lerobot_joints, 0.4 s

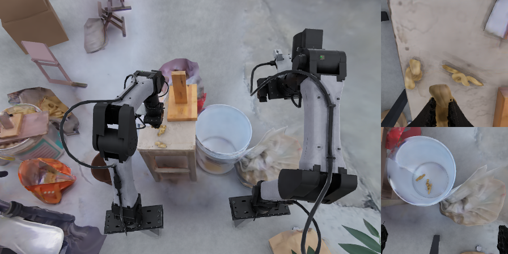R joints -12 78 100 -85 -5 -12, 277 -275 312, 46 -1 -89, 0 -100 1, 94. L joints -16 116 93 -73 0 -98, 347 133 83, -9 3 -100, 98 -15 -9, 12. Camera -141 19 834, 53 -3 -85, -10 -100 -2
{"right_j1.pos": -12.5, "right_j2.pos": 78.0, "right_j3.pos": 99.7, "right_j4.pos": -84.8, "right_j5.pos": -4.9, "right_j6.pos": -11.6, "right_grip.pos": 100, "left_j1.pos": -15.9, "left_j2.pos": 115.5, "left_j3.pos": 93.5, "left_j4.pos": -73.1, "left_j5.pos": 0.2, "left_j6.pos": -97.6, "left_grip.pos": 13}

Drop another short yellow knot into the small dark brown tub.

{"right_j1.pos": -12.5, "right_j2.pos": 78.0, "right_j3.pos": 99.7, "right_j4.pos": -84.8, "right_j5.pos": -4.9, "right_j6.pos": -11.6, "right_grip.pos": 100, "left_j1.pos": 5.3, "left_j2.pos": 110.6, "left_j3.pos": 86.7, "left_j4.pos": -66.6, "left_j5.pos": 0.0, "left_j6.pos": -74.1, "left_grip.pos": 12}
